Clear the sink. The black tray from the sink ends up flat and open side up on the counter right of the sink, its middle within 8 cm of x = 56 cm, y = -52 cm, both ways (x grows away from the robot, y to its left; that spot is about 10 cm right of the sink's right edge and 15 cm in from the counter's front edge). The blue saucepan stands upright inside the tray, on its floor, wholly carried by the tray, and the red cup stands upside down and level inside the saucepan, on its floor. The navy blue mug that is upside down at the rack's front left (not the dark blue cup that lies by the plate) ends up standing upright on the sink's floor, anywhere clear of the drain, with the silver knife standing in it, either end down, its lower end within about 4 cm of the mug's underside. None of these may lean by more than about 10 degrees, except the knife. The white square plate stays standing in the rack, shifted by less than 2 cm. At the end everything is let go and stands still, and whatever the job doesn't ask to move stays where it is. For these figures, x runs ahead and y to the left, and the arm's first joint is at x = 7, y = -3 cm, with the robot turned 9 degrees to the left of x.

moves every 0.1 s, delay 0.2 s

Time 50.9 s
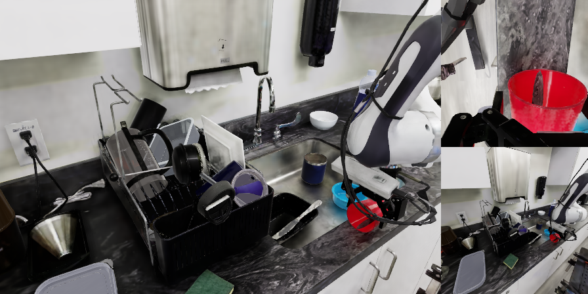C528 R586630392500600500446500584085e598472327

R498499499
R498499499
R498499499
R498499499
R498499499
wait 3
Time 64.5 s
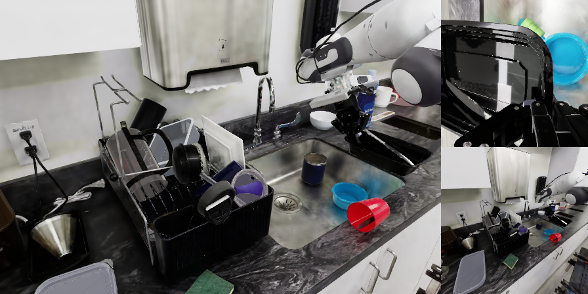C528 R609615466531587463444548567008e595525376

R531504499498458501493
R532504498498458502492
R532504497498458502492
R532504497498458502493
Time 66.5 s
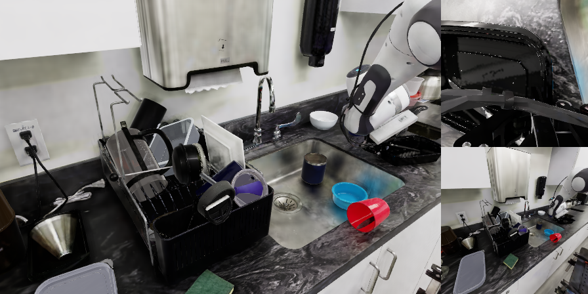C528 R637631474548587511415549481014e595509369

R501501499500500500509
hold
hold
hold
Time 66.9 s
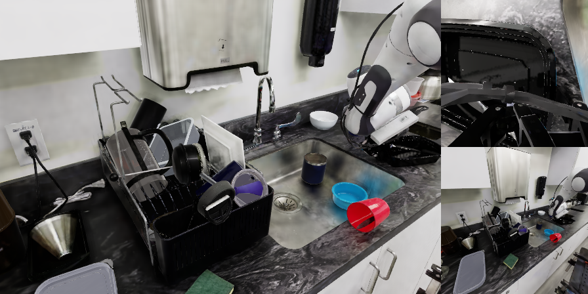C528 R638631474548587511415549480037e595509369

hold
hold
hold
hold
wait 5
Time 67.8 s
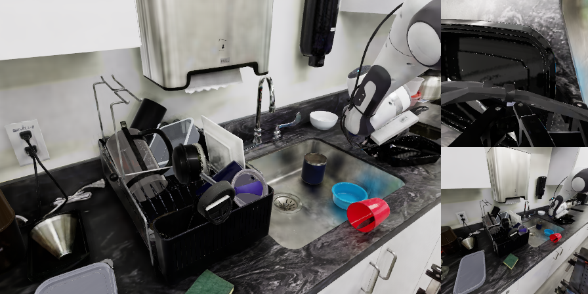C528 R637631474548587511415549480037e594509369

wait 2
R495488499
R489477498
R482462497499497501500
R477451495497495502500
R480454494492487503500
R486462494489480504500
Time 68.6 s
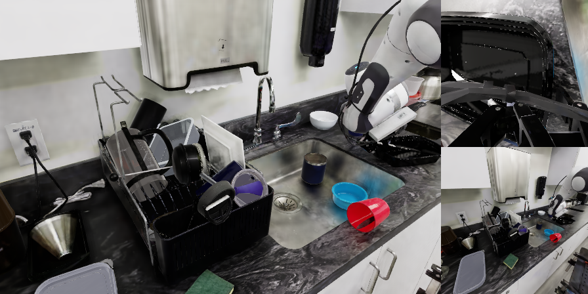C528 R635627475548587513416550479037e593507367

R492473496487473504500
R495480498485469505500
R496483501485467505500
R496481504485466505500
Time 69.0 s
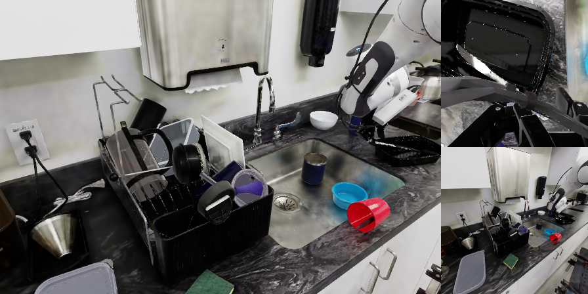C528 R629617476543589515421545458037e596500364

R495479507485465505500
R494477509485465505500
R494477510486465505500
R494477511486465505500
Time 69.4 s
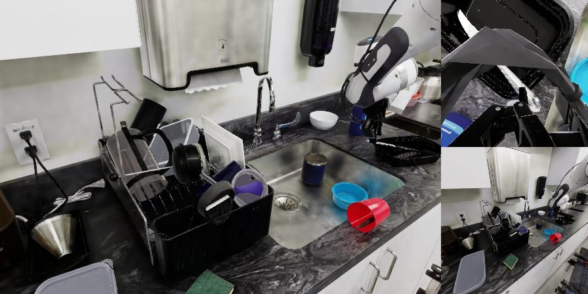C528 R628615477533593515440533427037e604497364

R494479511486465505500
R494480510485465506500
R494482509485465506500
R495483508485466506500
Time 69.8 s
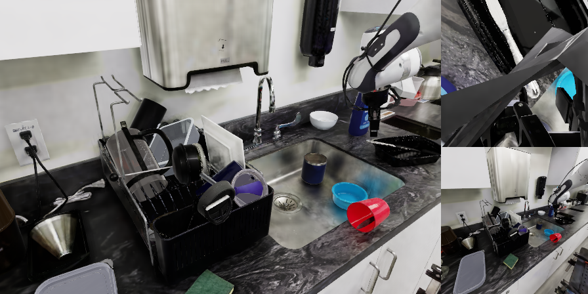C528 R626611480524596512470519407037e611496365

R497487507488470506500
R498492507489475505500
R500496506493484504500
R500497506496492502500
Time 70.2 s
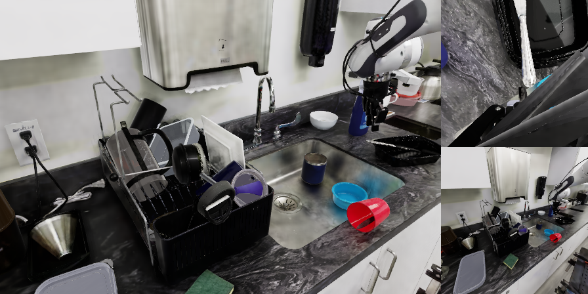C528 R625607480517598505503505400037e616497367

R500497506498497502500
R500496504
R501495504
R502495503
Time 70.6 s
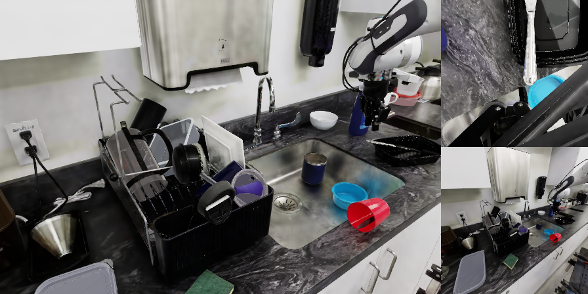C528 R624607481515599503514501401037e618498368

R503495503
R502497503
R501499502
hold
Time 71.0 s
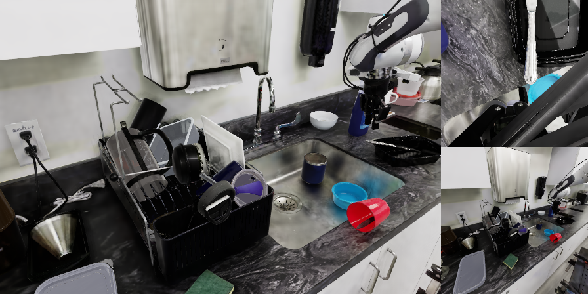C528 R625606482513599502514500401037e619498368

hold
hold
hold
hold
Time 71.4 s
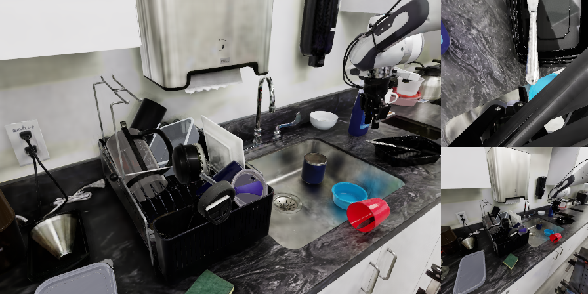C528 R625606482513599502513500401037e619499369

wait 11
R502505500501501493500
R502511500501501488500
R503522500501502487500
R502531500501502489500
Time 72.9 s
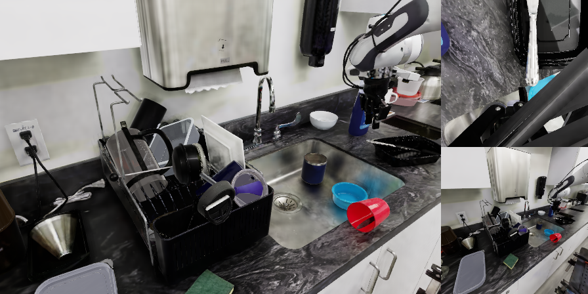C528 R626606482516599502514500401037e618499369

R503531501502502493500
R506530503502502496500
R507525504502502498500
R507521504502502499500
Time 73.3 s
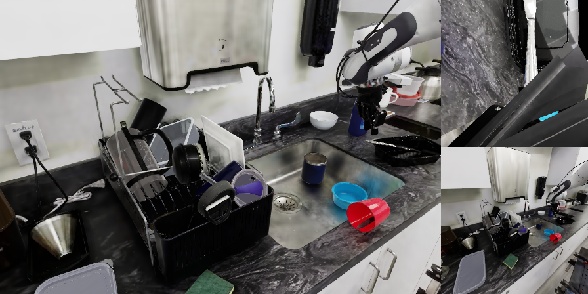C528 R626612482526597502514498401037e615502370

R505518504503501499500
R503516505
R502512504
R501512503
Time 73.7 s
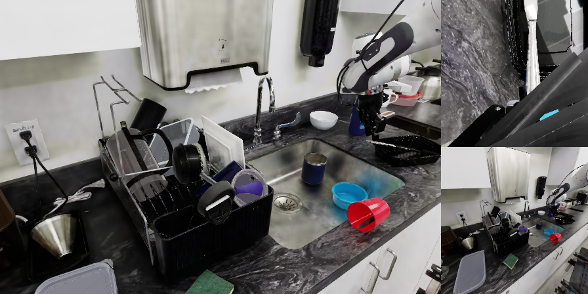C528 R628617482528596502514498401037e614505372

R502512503
R502514503
R502514503
R502512503
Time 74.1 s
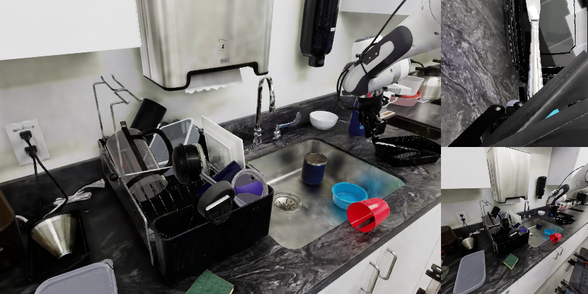C528 R628619482528596502514498401037e614506372

R501509503
R501506503
R501505503
R501505502
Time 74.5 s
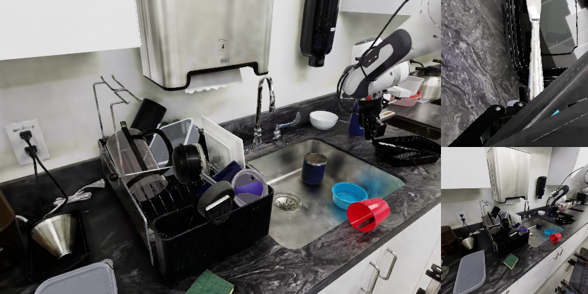C528 R629621482528596502514498401037e614507373

R501504501
R501503500500501501463
R500501499500501501463
R499500499500500501467
